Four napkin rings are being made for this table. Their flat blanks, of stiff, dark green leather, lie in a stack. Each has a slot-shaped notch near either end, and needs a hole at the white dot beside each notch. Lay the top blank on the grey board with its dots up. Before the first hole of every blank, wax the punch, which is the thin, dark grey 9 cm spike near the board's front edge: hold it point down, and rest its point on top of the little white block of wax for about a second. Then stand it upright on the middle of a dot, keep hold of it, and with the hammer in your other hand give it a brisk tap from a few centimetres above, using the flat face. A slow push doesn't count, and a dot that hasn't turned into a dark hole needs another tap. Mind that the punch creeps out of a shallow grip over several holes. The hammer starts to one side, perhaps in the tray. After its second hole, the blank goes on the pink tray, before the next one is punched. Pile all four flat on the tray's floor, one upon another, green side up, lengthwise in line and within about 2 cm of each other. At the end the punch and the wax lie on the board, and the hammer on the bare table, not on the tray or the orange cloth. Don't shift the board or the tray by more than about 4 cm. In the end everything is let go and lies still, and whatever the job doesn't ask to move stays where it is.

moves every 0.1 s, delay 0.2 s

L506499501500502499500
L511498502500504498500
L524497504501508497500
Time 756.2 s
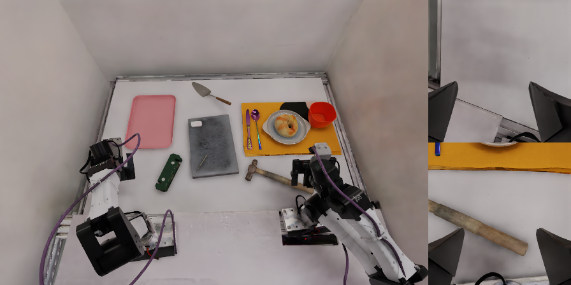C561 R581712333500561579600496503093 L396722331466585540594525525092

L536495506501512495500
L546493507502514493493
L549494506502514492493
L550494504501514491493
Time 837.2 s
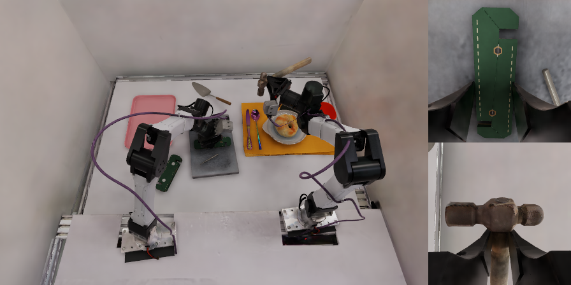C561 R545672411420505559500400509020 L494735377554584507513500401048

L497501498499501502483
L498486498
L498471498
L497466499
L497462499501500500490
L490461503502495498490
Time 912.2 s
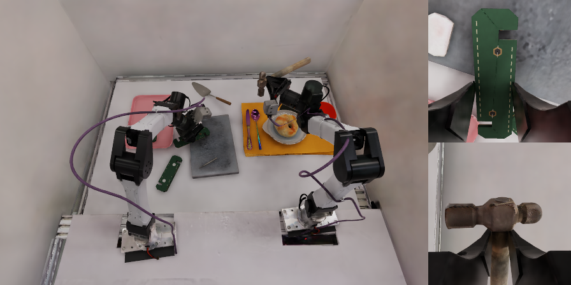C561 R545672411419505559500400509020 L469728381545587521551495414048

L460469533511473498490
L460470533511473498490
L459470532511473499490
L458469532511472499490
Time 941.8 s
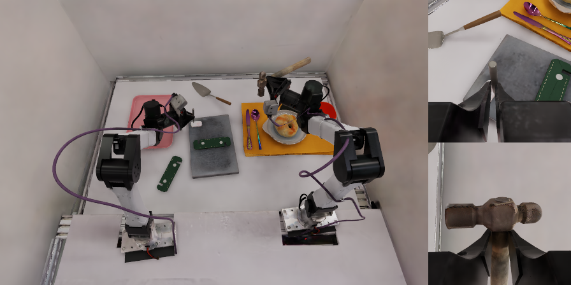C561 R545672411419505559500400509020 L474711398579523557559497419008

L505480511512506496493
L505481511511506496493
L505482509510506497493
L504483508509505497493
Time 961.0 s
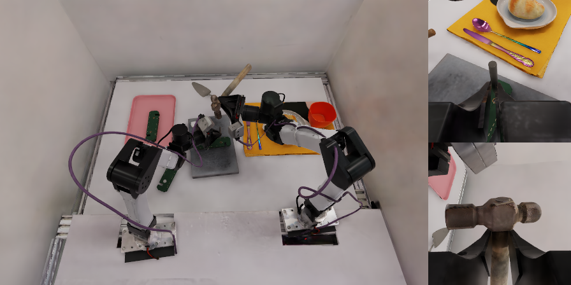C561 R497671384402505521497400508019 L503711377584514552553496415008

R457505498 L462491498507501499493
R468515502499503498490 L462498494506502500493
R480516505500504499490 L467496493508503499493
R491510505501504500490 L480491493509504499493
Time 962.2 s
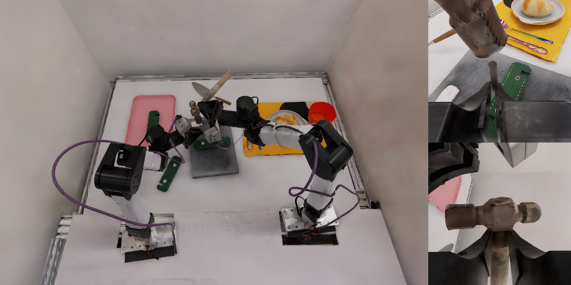C561 R479678383403508521494401509019 L484709377584508554554502416008

R503508497 L499508498503501501493
R503506496 L499508498503501500493
R502504496 L499507497
R503503496 L499504497
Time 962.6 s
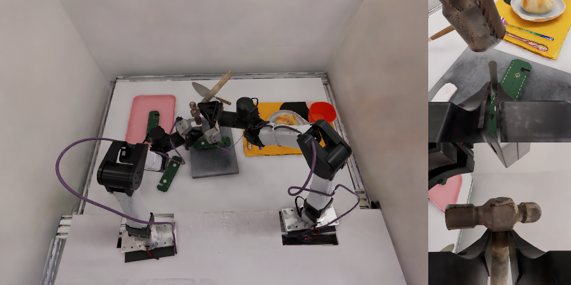C561 R479679383403508521494401509019 L484712377584508554554502416008

R503503497 L499501497
R503503496 L499500497
R502503497 L499501497
R501500498 L499501497
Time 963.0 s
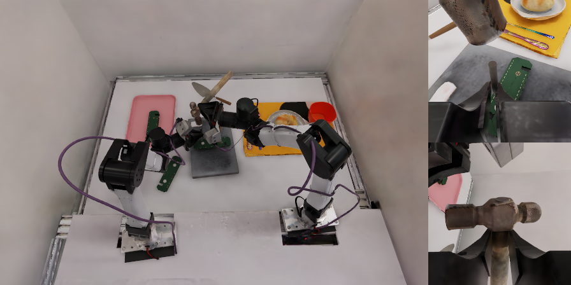C561 R479680383403507521494401509019 L484713377584508554554502416008

R500497499 L499501498
R500497500 L500501499
hold
hold
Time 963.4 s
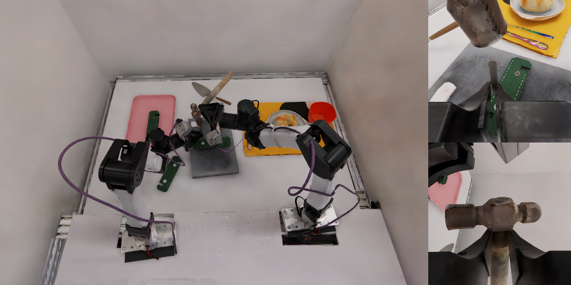C561 R480680382403507521495400507019 L484713377584507553553503415008

hold
hold
hold
hold
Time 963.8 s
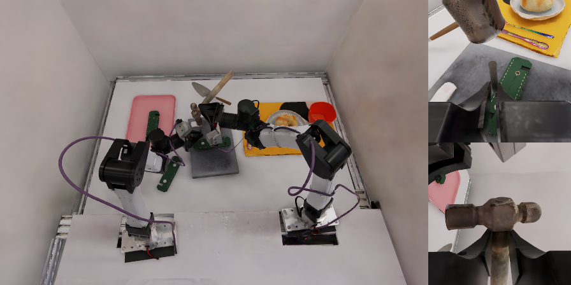C561 R480680382403506522495400507019 L484713377584507553553504415008

hold
R500506499 L499506501498500501493
R499511499500500501490 L498511501497500501493
R499515499 L498513501496500501493
R499516500 L498512501496500501493
R499513501 L499507501
R499507501502500502490 L500505501
R499503501502500503490 L500505501498500500493
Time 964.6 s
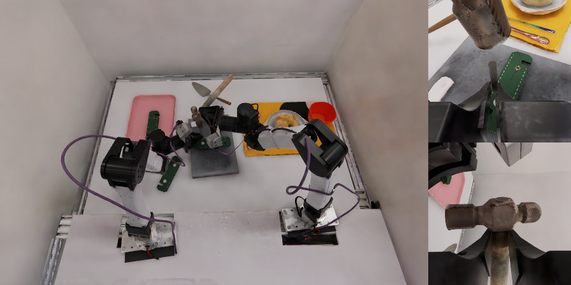C561 R480685382403507521494400507019 L483716377584509553553502415008

R499503501503500503490 L500505501
R499506500502500503490 L500504501498500500493
R499506500 L500502501
R500503500
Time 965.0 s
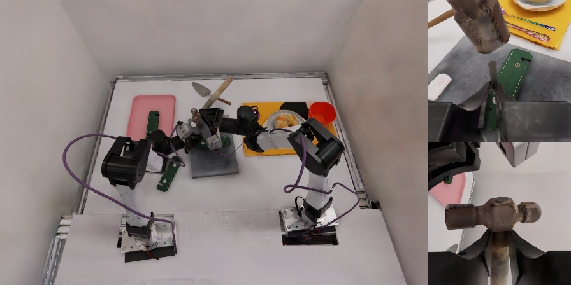C561 R480687382403506522496400506019 L483718376584510553553501415008

hold
R500497501
R500497501
hold
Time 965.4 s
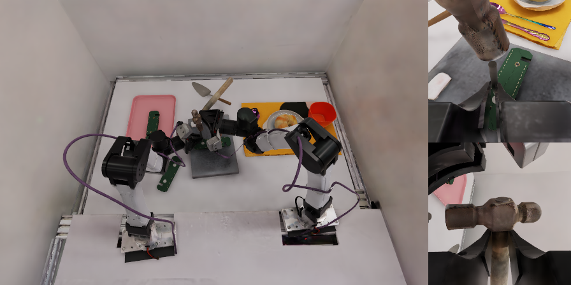C561 R480689382402505522496400505019 L483719376584510553553501415008

hold
hold
hold
hold
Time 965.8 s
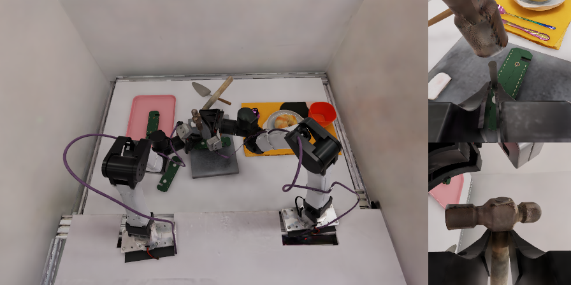C561 R480688382402503522498400504019 L483719376584510553553500415008

hold
L500499502
L500498502
hold
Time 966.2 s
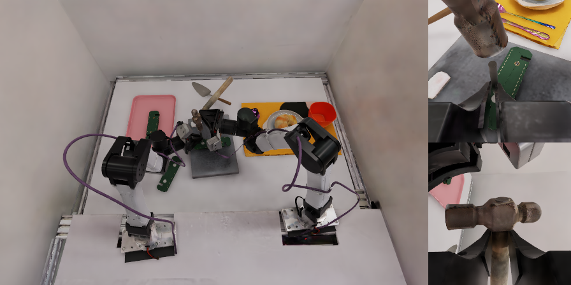C561 R480688382402503522497400505019 L483719376584511553553500415008

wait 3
R499500500 L500502499
L500505499498500500493
L500507499
L500507499
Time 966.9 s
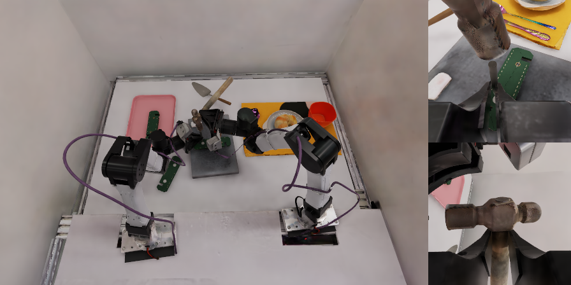C561 R480688382402503522497400505019 L483719377584511553553500415008

L500507499498500500493
L500506499
L500503499
hold
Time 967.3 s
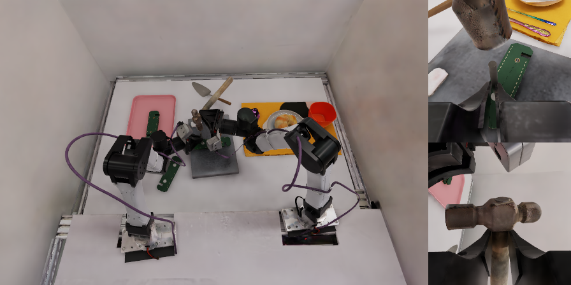C561 R480688382402504522497400505019 L483721376584512553553498415008

R499493501
R499488501499500499490
R499502501501500500490
R500516500502500501490
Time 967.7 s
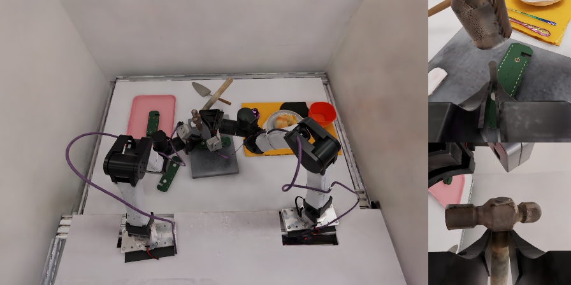C561 R480689382402504522497400505019 L483722376584512552553498415008

R500527500504500503490
R501540498505500504490
R503541496504500503490
R504530495505500504490
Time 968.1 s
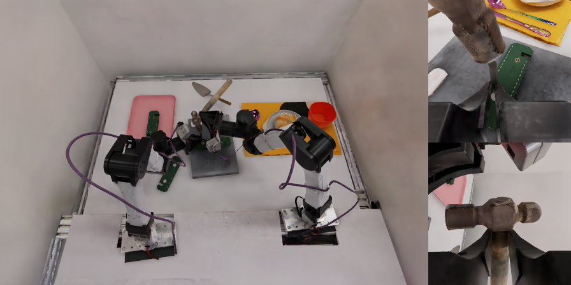C561 R479694383402503522498400505019 L483722376584512553553498415008

R504512495499500499490 L500497499
R503498496495500495490 L500493499
R502484497492500491490 L500490499
R502485497492500492490 L500490499
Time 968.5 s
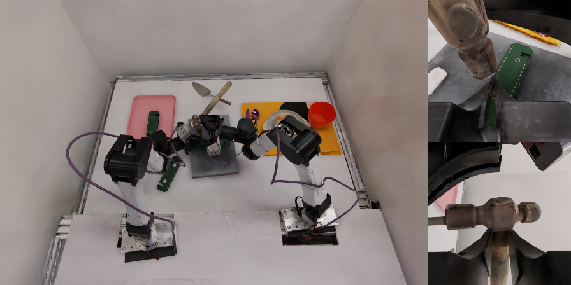C561 R479697383403494522506400497019 L483722376584512553553498415008

R502470498494500493490 L500490499
R501458499496500495490 L500490500
R500453500496500496490 L500490500
R499434500 L500475501
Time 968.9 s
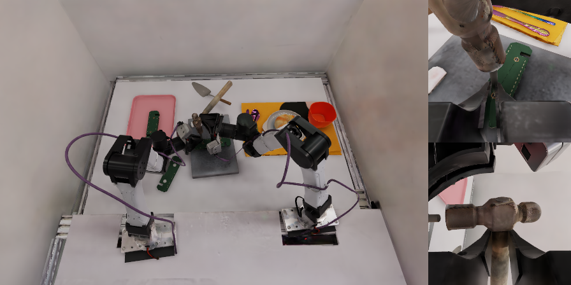C561 R480695382402503522498400505019 L483722376584513552553497415008

R500423500 L500460501
R507438502502501501490 L500458501
R513457503501502501490 L500467502
R526478507500504500490 L500480502499500501494
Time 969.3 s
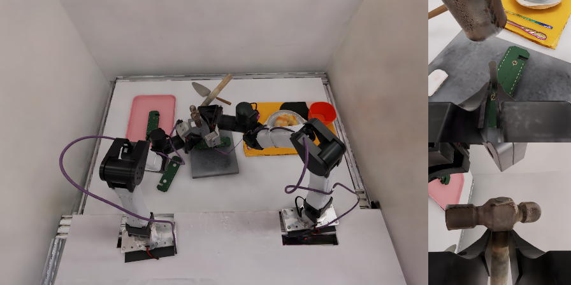C561 R479679383403505522496400506019 L483713376584512553553498415008

R536491514499507498490 L500485501497500502493
R546491517499508499490 L502484499496500506493
R550488515500508500490 L503482497496500510493
R549484512501507501490 L504490494493499516493
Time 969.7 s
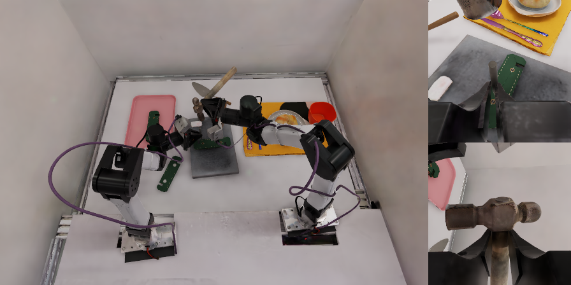C561 R484677387404506526496400507019 L483710375584514552553495415008

R546483509502506501490 L507502489489500521493
R545484508502505501490 L509512484486500525493
R544487508501505501490 L506518482484500527493
R544488508501505501490 L503520480484500528493
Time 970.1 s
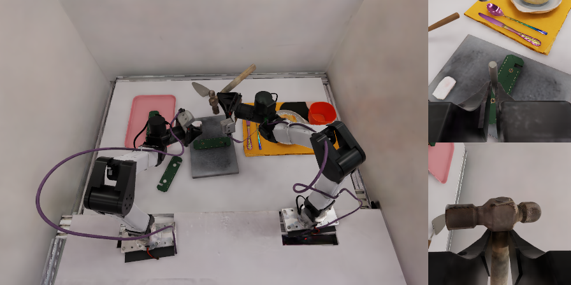C561 R499676394407507536496400508019 L484705375582526551554497416008

R544489508501505501490 L501518480484500529493
R544489507501505501490 L501516479485500529493
R544488507501505501490 L500514479485500529493
R543487507501505501490 L499517479484500529493
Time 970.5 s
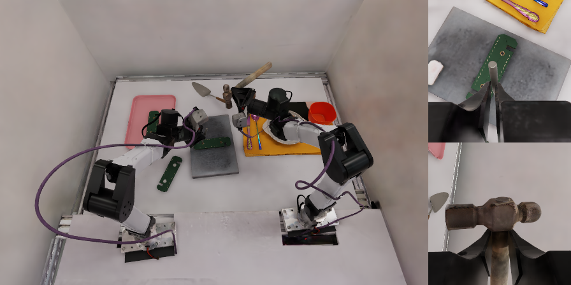C561 R512676400410507544497400509019 L487709370573552545554497416008

R543487507501505501490 L498521478483500529493
R542489507501505501490 L497523479483500529493
R542491507500505500490 L496522478483500529493
R541492506500505500490 L495521481484501529493
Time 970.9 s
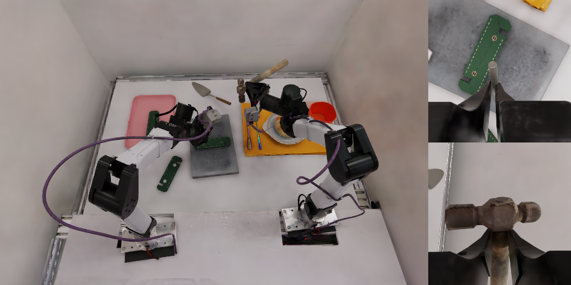C561 R528674407415506553499400509019 L489712365556575534555498416008

R540492506500505500490 L494520482484501529493
R532491503500503500490 L493520482484501529493
R524491501501502500490 L492520481484500529493
R512491497 L492518480484500529493
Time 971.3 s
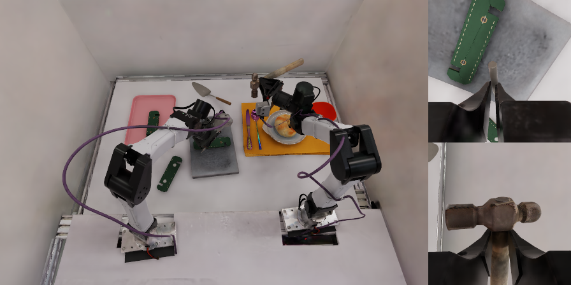C561 R541674412420506560500400509019 L490717363536591522554499416008

R504491494 L492517480483500529493
R500491493501497500490 L491515480483500529493
R500491494 L490515479483500529493
R500491494 L489515478486500525493
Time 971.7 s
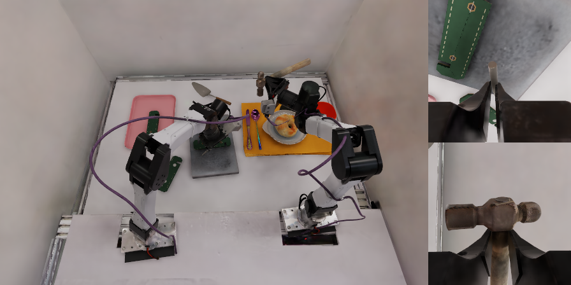C561 R544674413421506561500400509019 L491722361517598510553499416008

R501491495 L488515478488500522493
R501491495 L488515481491500516493
R502491496 L490513487494500511493
R501492497 L492510490497500507493
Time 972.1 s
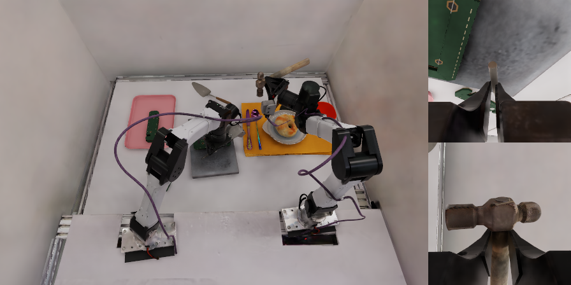C561 R544674413420506560500400510019 L490728358498600498554500416008

R500495499 L494509491498501506493
L495511491498501505493
R500502501 L495512492498501505493
R500502501 L496513492498501505493
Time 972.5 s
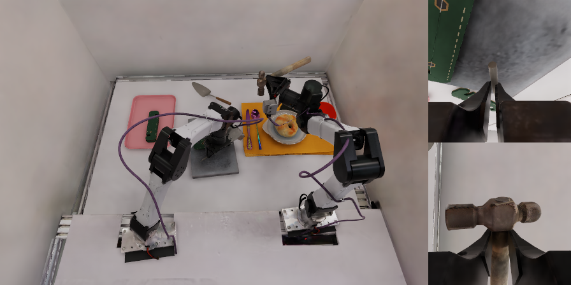C561 R544672412420505559500400508019 L489731357495600496555500416008

L496511492498501505493
L496513492498501505493
L496513492497502505493
L496512492497502505493
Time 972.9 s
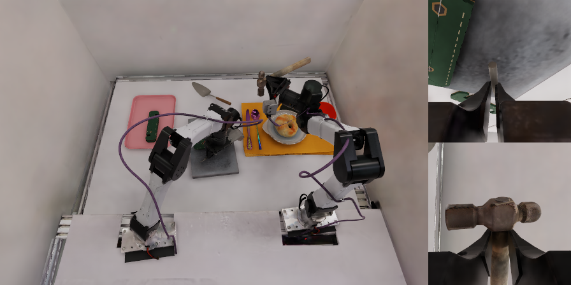C561 R544672411420505559500400509019 L489732357495600497555500416008

L495510491497502505493
L495507491498502505493
L495505491498502505493
L495504492498502505493
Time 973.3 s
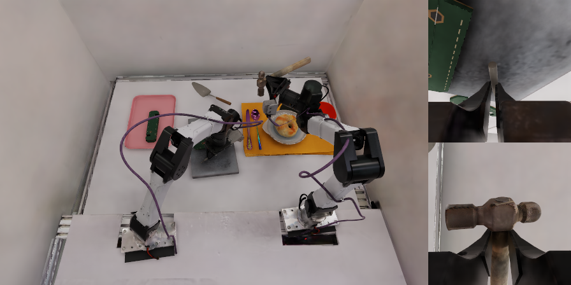C561 R544672411420505559500400509019 L489734357494600496555500416008

L496503492498502504493
L496503492498502504493
L496503492497501503493
L497502495498501503493
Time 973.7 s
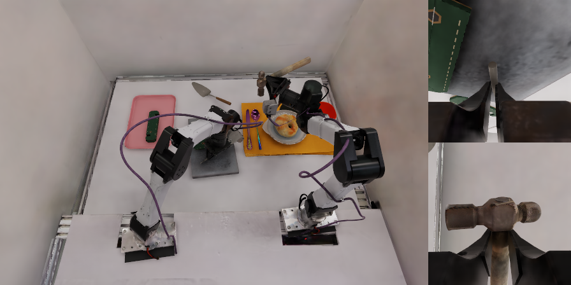C561 R544672411420505559500400509019 L489735357493600496554501416008

L497501496
L497500498
hold
hold
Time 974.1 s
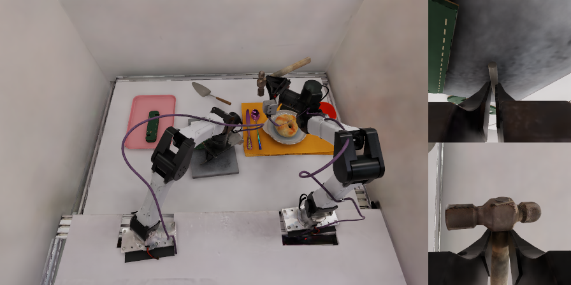C561 R544672411420505559500400509019 L488736355491599495554501416008

hold
hold
hold
hold
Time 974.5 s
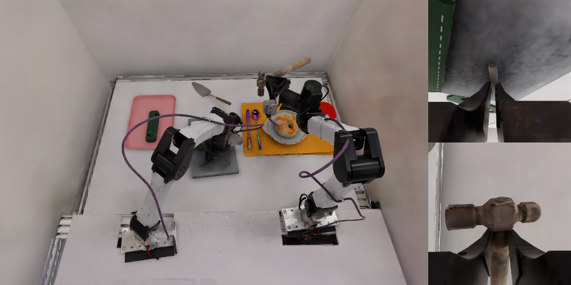C561 R544672411420505559500400509019 L488736355490599494554500416008

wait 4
L500500500
L499502499500499501493
L499502499500499501514
L499502499
L499502499
L499502499500500501491
L500502499500500501490
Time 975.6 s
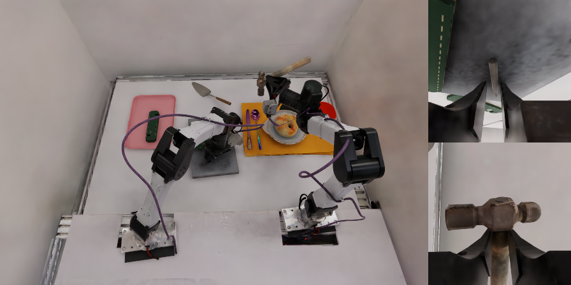C561 R544672412420505559500400509019 L488736355490599494554501416020

L500502499500500501492
L500502498
L500502498
L500502499
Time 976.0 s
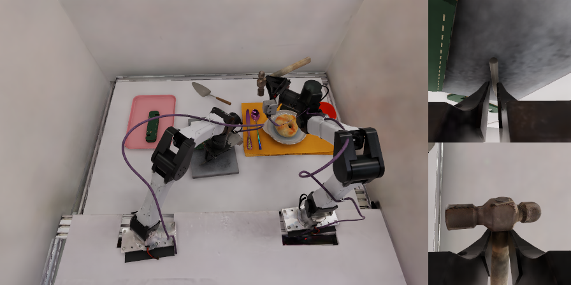C561 R544672412420505559500400509019 L488736355489599495554501416011

L499501499499500500507
L499501500499500500507
L500500500500500500505
hold
